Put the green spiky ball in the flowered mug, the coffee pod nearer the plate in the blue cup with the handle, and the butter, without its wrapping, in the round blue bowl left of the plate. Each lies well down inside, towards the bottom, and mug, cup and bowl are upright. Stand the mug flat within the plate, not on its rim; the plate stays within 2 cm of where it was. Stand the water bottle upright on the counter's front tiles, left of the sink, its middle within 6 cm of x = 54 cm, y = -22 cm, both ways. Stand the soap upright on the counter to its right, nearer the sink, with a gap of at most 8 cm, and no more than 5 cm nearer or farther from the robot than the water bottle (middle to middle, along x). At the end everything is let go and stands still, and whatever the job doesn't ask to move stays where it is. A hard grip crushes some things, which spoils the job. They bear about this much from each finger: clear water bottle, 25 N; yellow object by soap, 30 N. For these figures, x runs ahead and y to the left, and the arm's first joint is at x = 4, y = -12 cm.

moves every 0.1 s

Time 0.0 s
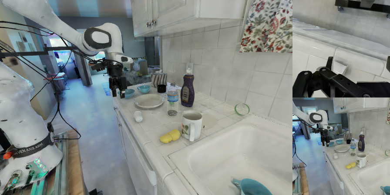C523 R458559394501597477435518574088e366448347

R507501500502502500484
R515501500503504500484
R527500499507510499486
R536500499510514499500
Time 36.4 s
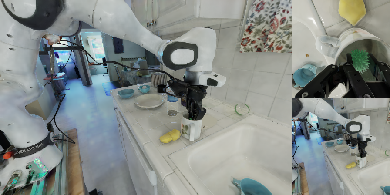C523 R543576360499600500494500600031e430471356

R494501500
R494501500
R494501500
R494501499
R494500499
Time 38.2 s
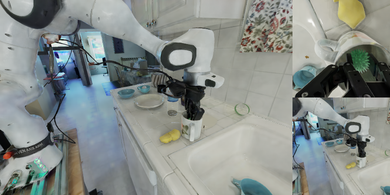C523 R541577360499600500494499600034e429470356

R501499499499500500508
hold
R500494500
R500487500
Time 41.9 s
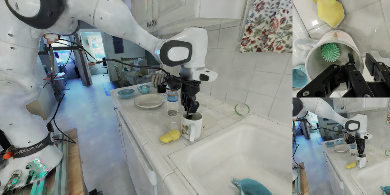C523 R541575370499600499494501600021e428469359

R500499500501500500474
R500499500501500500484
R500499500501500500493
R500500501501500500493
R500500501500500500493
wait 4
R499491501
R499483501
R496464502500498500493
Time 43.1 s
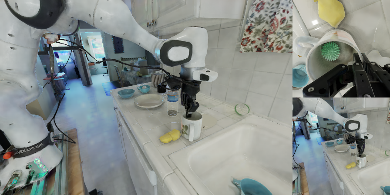C523 R541574370500600500494500600007e428469358

R493446504500497500493
R481433509500494501493
R469428514500492501493
R459439518500490501493
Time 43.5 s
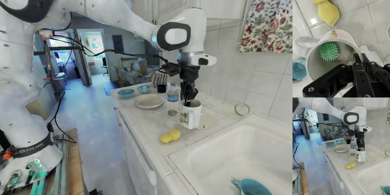C523 R539559373501600501491499600007e422464358

R453454519499490501493
R448467519498490501493
R458480512498492502493
R458486513498492502493
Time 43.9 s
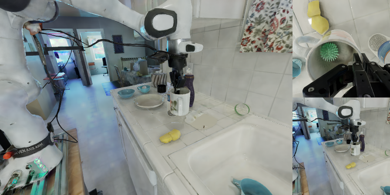C523 R528550380501600501484499599007e412458358

R457488514498491501493
R453489518498490501493
R462489514498492500493
R463489518499491499493
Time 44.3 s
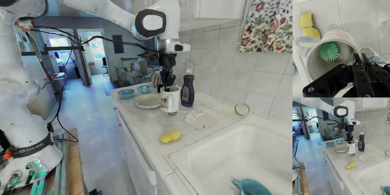C523 R518549387498600501477499597007e405455358

R464490520499491499493
R462492525499490498493
R471492519499492498493
R473493522499491498493
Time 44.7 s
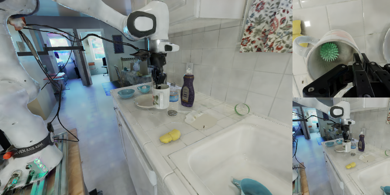C523 R508549395497600500470499595007e399452358

R475494525499491497493
R474496531500490497493
R480495525500492497493
R482496527500492498493
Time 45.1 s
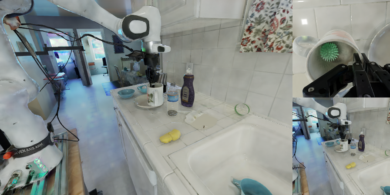C523 R501550404498600500463499593007e396451359

R485496530500492498493
R485497537500491498493
R489497530500493498493
R491499532500493498493
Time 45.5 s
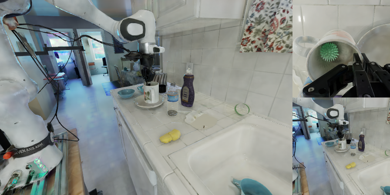C523 R496550414498600500455499589007e395451361

R494501535500493498493
R495504540500493498493
R498503533499495498493
R501504535499495498493
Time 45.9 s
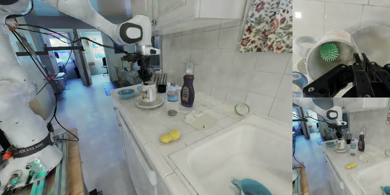C523 R492553424498600500449499586007e396452363

R503504538499495498493
R504505544500494498493
R506503536500495498493
R506505538499496498493
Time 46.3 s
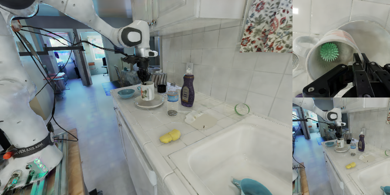C523 R490556435498600501444499583007e399454367

R506507539499496498493
R506508540499496498493
R505512543500496499493
R506514542500496499493
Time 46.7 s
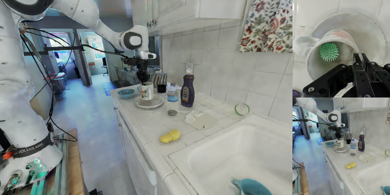C523 R489560446498600500440499580007e403456371

R508510532500497499493
R509513525
R509514518
R509510513
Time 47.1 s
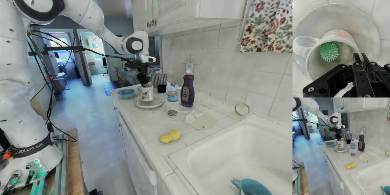C523 R489566452498600501438498579007e408459374

R508510509
R508509506
R507508504
R507507504
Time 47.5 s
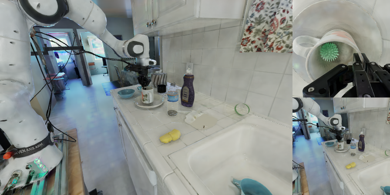C523 R489570453497600501438498579007e410461376

R506506503
R506503502
R505503502
R505504502
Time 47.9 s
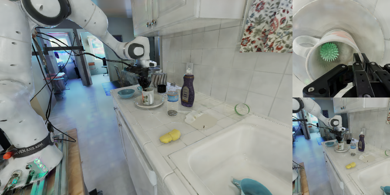C523 R490572454497600501438498579007e411462376

R504504501
R504503501
R504502501
R504502501
R504502501
R504502501
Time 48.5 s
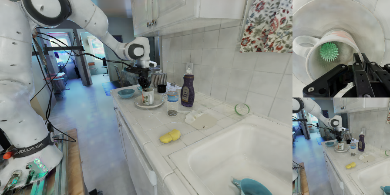C523 R490573454498600501439498579007e411462377

R504502501
R503502500
R503502500
R503501499
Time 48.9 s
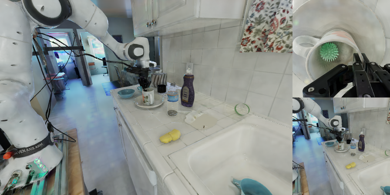C523 R490573454499600500439499579007e411462377

R502501499
R502501499
R501501499
hold
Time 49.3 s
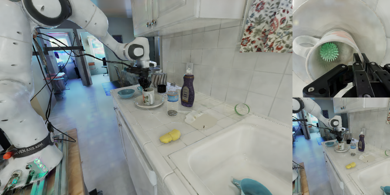C523 R490573454500600500439499579007e411462377

R500501499499499500540
R500501499499499500540
R500500499500499500540
R499499500500500500540
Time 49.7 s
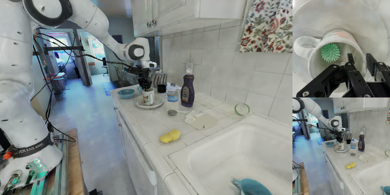C523 R491574454500600500439500579032e411462377

R499490501500500500540
R499481501500500500540
R499470498501500499540
R497460494501501499533
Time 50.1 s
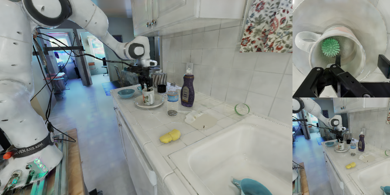C523 R493571455502600501439500579070e410461377

R496450479502503497523
R495444465504505495514
R500443451507508492505
R502446441509510490500
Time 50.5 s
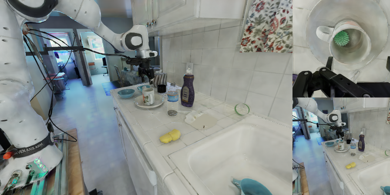C523 R497556448509599505443501582088e403456371

R506458441509509489500
R507471445509508489500
R507480450508507489500
R501490466506504493500
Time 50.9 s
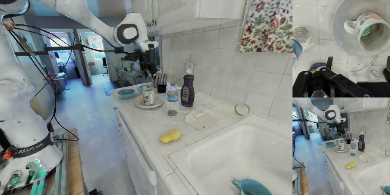C523 R503546433523597511452502588088e393451362

R502493467506504492500
R506493466506505491500
R511492460507506489500
R506493467505504493500
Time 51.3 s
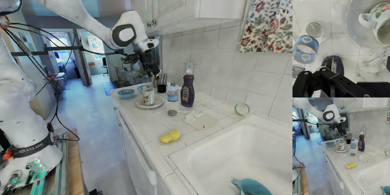C523 R508544424532594514458501591088e389450359

R506493465505504492500
R508493464505504492500
R511494462505505491500
R512496460504504491500
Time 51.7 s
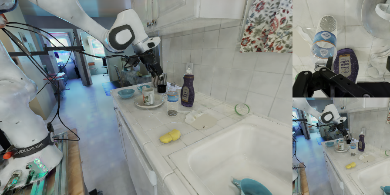C523 R514542414542590516463500593088e386449356

R510497463504503492500
R507498469503502494500
R502498477502501496500
R501498482502501497500
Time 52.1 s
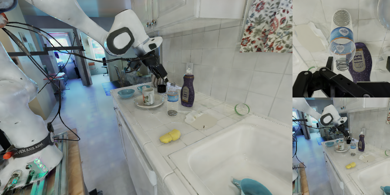C523 R519542406548586517467500594088e386449355

R501498485501500497500
R500499486
R500500487501500498500
R500500488
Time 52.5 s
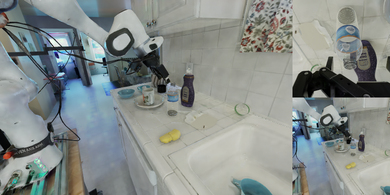C523 R521542403550585517468500595088e386449355

R499500491
R500502492
R501504493501500499500
R501505493
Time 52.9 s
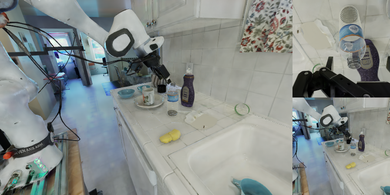C523 R522542401551585517469500595088e386449354

R500505494
R499504496
R499502497
R498501497
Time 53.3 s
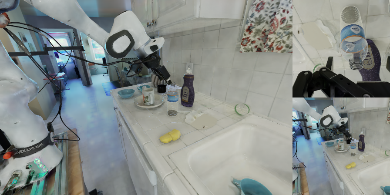C523 R522543400551584517469500595088e387449355

R498501497
R498501498
R498500500
R498499502
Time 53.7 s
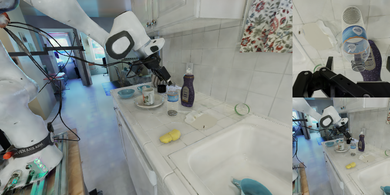C523 R522544399551584517468500595088e387449354

R498499502
R498499501
hold
hold
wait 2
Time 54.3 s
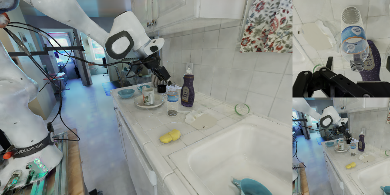C523 R522543400551584517468500595088e387449355

hold
hold
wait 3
R503506502
R506512503
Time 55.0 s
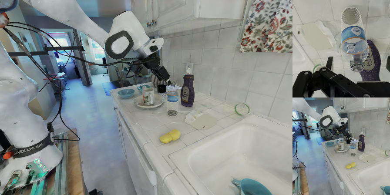C523 R521544400551584517468500595088e387449355

R512522505
R518531508
R518528507
R520529508
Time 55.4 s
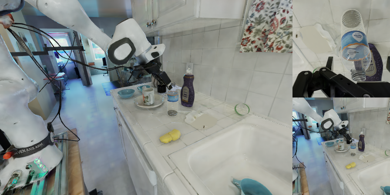C523 R523550400551584517468500595088e391450356

R522525508
R522521509
R520516508
R519514508
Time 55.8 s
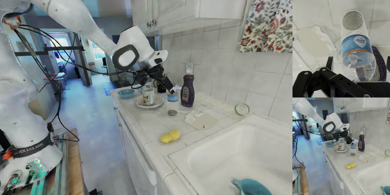C523 R526556401551584517469500595088e396451358

R518513507
R517512507
R516512507
R515510506
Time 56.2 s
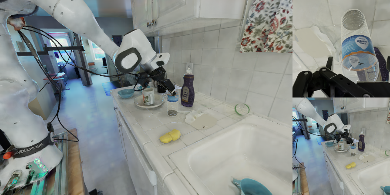C523 R528558402551584517469500595088e400452359

R515510506
R514511506
R513509506
R512508505
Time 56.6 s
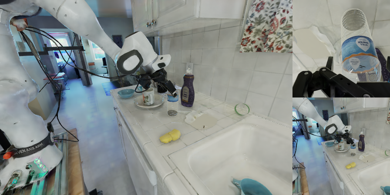C523 R529560403551584517469499595088e402453360

R511505505
R510504504
R509503504
R509503504
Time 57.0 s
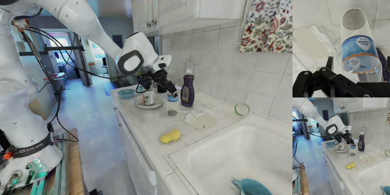C523 R530561403551584517469499595088e403454360

R508504504
R506503503
R504502502
R501501501
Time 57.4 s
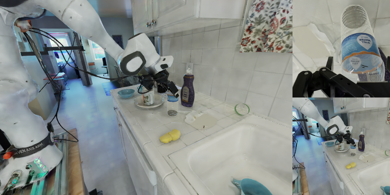C523 R532562404551584517468500595088e404455361

hold
R498499500
R498498500
R498499500
R498499500
R498499500
R498499500
R498499499
R498499499
R498499499
R498499499
R498499499
R498499499
R498500499
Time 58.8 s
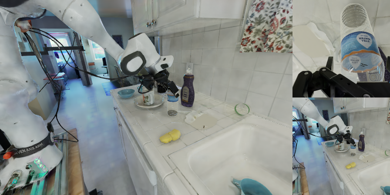C523 R532561404551584517468500595088e405455361

R498500499
R498501499
R498501499
hold
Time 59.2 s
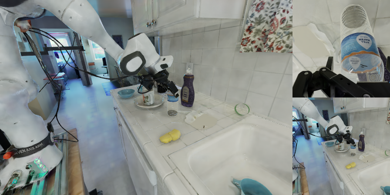C523 R532562404551584517468500595088e404454361

hold
hold
hold
hold
R501500500500500499470
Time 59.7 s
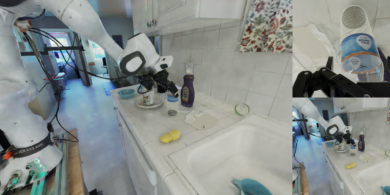C523 R532562404551584517468500595087e404454361

R501500500500500499470
R501500500500500499472
R501500499500500500483
R501500499500500500493
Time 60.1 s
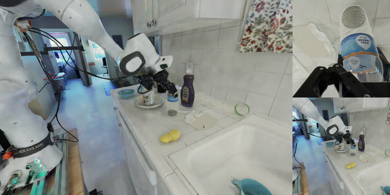C523 R532561404551584518468500595058e404454361

hold
hold
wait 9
R500493500
R500486500
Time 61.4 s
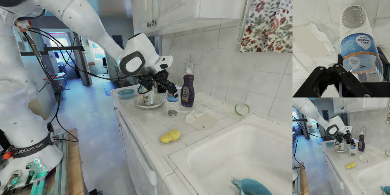C523 R532561404551584518468500595059e404454361

R491475496
R482466493499501500500
R469466488
R458468483499503501500
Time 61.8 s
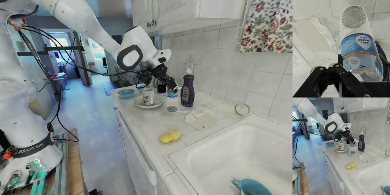C523 R530553403553583518468500595059e398452359

R458477484499503502500
R453488482500504502500
R450497481500504502500
R451503480499505502500
